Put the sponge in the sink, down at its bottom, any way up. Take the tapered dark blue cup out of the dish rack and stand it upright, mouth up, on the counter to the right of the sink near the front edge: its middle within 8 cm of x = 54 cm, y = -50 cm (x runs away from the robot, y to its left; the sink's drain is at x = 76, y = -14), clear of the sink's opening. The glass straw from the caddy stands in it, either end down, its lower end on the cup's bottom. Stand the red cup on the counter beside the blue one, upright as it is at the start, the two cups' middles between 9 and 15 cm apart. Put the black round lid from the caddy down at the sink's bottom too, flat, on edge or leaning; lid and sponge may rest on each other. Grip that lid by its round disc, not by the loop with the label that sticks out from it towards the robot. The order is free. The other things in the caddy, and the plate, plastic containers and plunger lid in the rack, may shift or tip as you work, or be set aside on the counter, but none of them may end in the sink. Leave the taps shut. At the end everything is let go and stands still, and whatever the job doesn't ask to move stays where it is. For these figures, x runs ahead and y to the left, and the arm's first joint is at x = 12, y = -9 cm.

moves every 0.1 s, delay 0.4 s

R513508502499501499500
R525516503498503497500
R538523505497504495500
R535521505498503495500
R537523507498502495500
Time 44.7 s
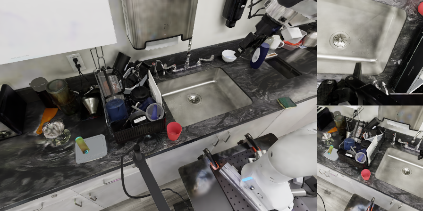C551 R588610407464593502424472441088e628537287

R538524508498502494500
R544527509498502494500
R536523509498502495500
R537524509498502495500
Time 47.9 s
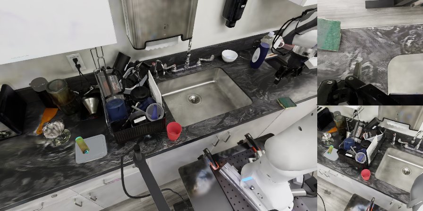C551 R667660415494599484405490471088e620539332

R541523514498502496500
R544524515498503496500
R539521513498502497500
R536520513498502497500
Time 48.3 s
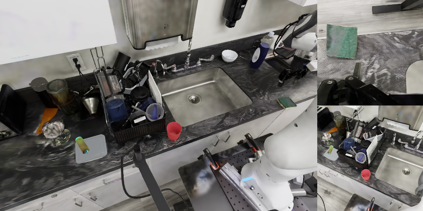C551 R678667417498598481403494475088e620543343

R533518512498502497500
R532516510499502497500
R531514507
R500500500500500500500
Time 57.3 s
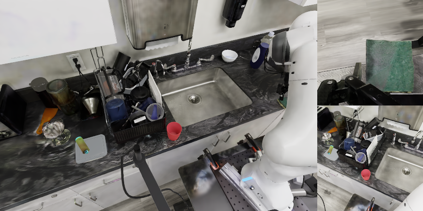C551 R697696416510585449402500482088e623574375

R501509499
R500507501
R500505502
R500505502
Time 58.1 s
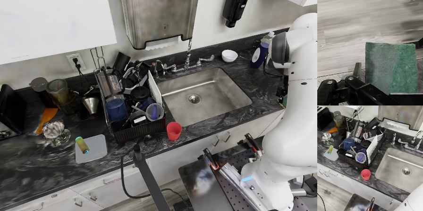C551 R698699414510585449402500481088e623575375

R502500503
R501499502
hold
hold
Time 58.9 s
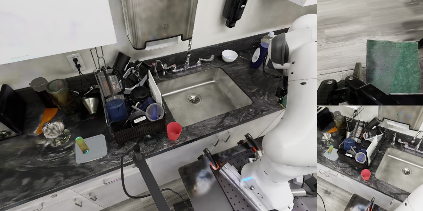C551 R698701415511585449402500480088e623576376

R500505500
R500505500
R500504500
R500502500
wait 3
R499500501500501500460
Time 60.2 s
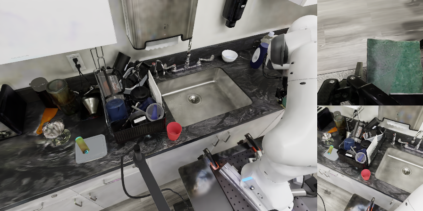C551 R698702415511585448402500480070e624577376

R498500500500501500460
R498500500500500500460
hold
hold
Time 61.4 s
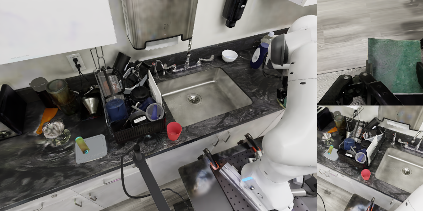C551 R697700417510584447402499480062e623576376

R461493502502504500490
R459496499502504500490
R453495499502505500490
R459494498502504500490
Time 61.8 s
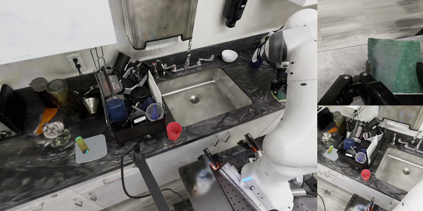C551 R684692424509585448402500482062e618573375

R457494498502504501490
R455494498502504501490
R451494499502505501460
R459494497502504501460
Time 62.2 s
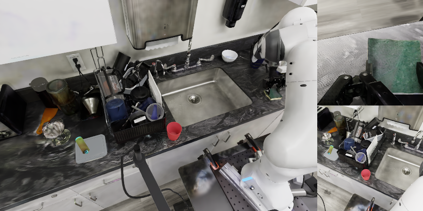C551 R673692426508585448401500484062e614571374

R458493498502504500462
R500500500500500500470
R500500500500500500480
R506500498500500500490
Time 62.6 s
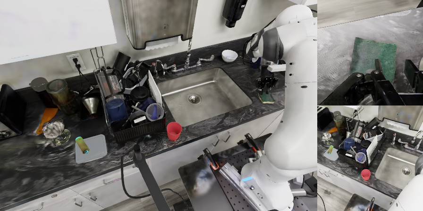C551 R661692428507586449401500487030e610570373

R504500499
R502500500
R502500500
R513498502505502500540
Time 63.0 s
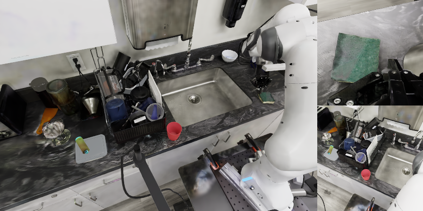C551 R658692429506586449401500488000e608569372

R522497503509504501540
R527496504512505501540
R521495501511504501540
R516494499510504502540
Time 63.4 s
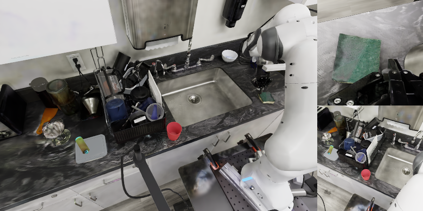C551 R658692429506586449401500488003e609569372

R511495498510503502540
R509496499510503502540
R508496497509502502538
R508496497508502502529
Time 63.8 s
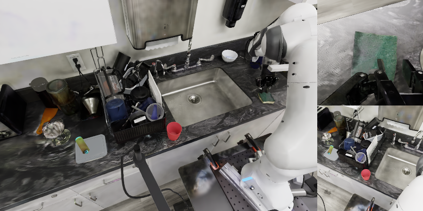C551 R666691431504590457400501494045e612567371

R508496497508502501519
R508497497508502501510
R506497497507502501500
R503497496506501502500
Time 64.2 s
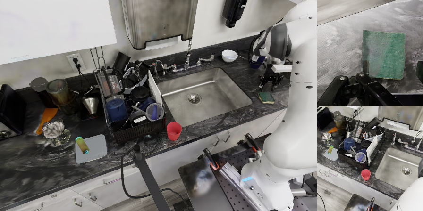C551 R669691432502592462400501496078e614565370

R501498496505500501500
R500498496504499501500
R499498496503499501500
R498498496503499501500
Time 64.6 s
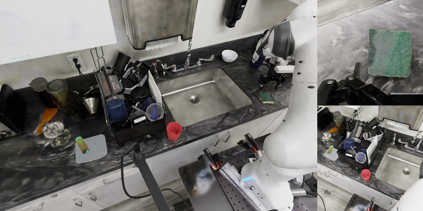C551 R671690432501594465400501499088e615564369

R498498496
R498498497
R499498498
hold
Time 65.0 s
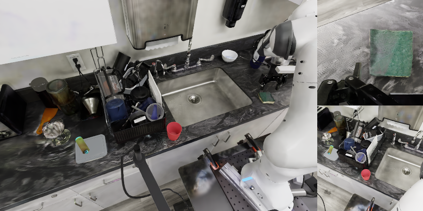C551 R672690432501595467400500499088e615563368

hold
hold
hold
R501502501
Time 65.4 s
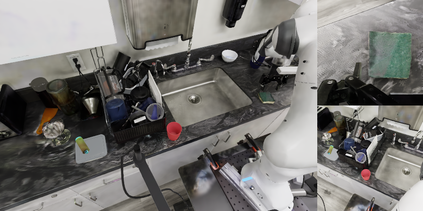C551 R671690431500595469400499498088e615562367

R502502501
R502502501
R502502501
R501502501
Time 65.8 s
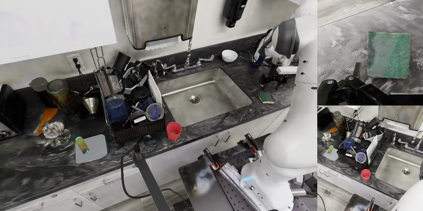C551 R671690431500595469400500498088e615561367

R501502501
R501502501
R501501501
hold
R501500502
R501500502
R501499502
hold
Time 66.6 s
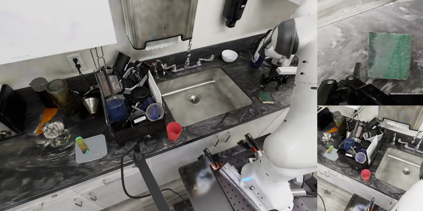C551 R671690430500595469400500498088e615562367

R500510498
R500518495
R499524493
R499520493
R497518492
R496515493
R495513493501500502500
R495512493
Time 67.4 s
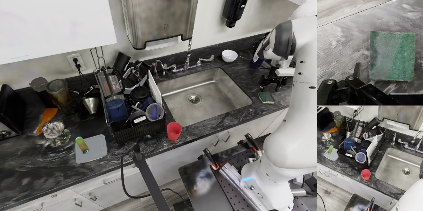C551 R672695430501595468400501499088e615564369

R495512492
R496511492
R496511493
R496510493
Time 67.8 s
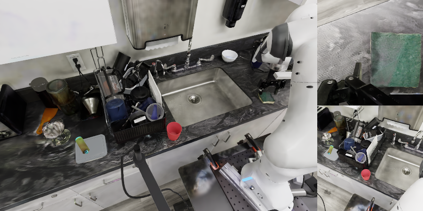C551 R672699429502595468400501499088e615566370

R496507494
R496505495
R496503496
R496502496
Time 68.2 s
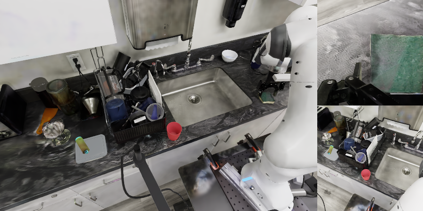C551 R672701428502595468400502499088e614567371

R496502496
R496502496
R496501496
R496499497
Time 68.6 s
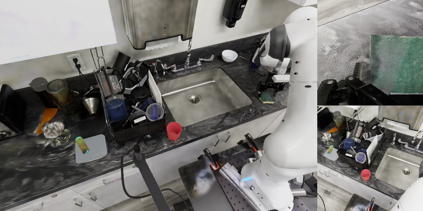C551 R672702428502595468400502499088e615567371

R497497498
R497495499
R498496500
R499497500
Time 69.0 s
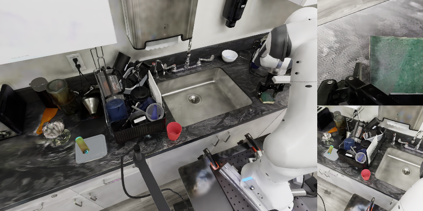C551 R672704427501595468400500499088e615567371

hold
hold
hold
hold
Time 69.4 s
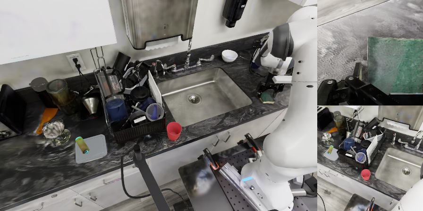C551 R671702427500595469400499499088e616566370

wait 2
R501501500500500499460
R501501500500500499460
R501501500500500499460
R501501500500500499460
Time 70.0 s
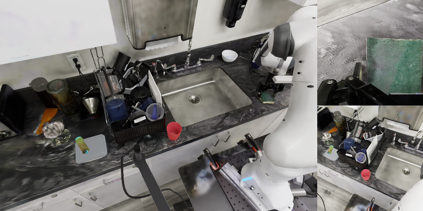C551 R671702427500595469400499499088e616566370

R501501500500500499460
R501501500500500499460
R500501500499500499460
R500500500499500499460
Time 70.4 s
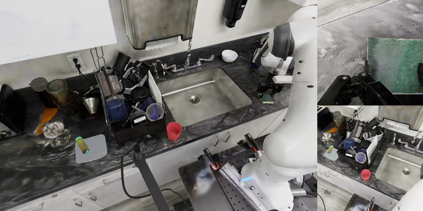C551 R671702427500595469400499499062e616566370

hold
hold
hold
hold
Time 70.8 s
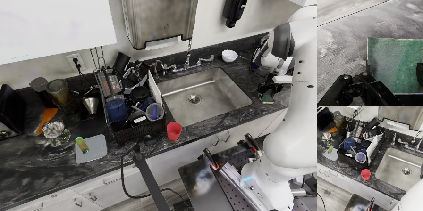C551 R671702427500595469400499498062e615565370

R493479503499502499490
R485458506500504499490
R470457508500506500490
R458460509500508501490
R451471506500509502490
R461483500499507501490
R461490497499508501490
R459493497499509502490
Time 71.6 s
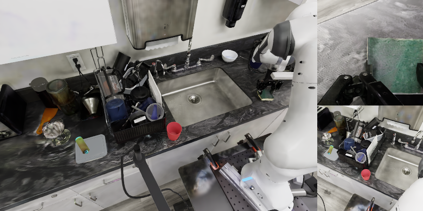C551 R665695431500595470400501503062e613563368

R453493499500510502490
R458493499500509503490
R454493501501510504490
R452493501501510504490
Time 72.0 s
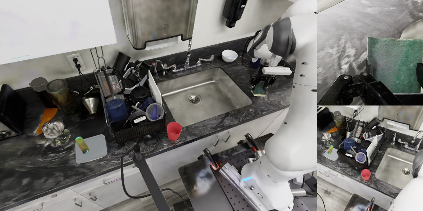C551 R653692433500595470400503509062e608560365

R448493502501511504490
R456493501501510504490
R455496502501510504490
R454500502501511504490
